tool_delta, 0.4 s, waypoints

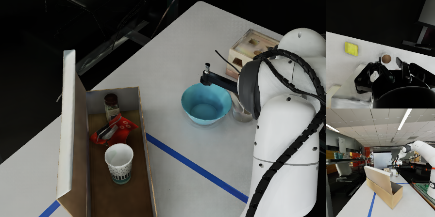R 478 1084 875, 7 100 -6, -42 -3 -91, 57. Camera 1132, 0 76 65, 100 0 0

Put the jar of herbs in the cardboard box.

R503492516503501499499
